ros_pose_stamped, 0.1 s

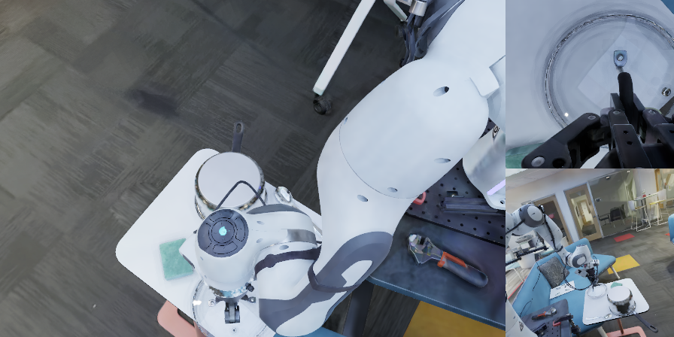R 429 396 67, 0 0 -100, -41 91 0, 13. Camera 313 594 974, 17 -47 -87, -94 -34 0
pose: {position: {x: 0.4290, y: 0.3955, z: 0.0666}, orientation: {x: -0.210, y: 0.978, z: 0.000, w: 0.002}}
gripper: {position: 0.0128}

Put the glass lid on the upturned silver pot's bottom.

pose: {position: {x: 0.4248, y: 0.3974, z: 0.1405}, orientation: {x: -0.211, y: 0.977, z: -0.001, w: -0.003}}
gripper: {position: 0.0000}
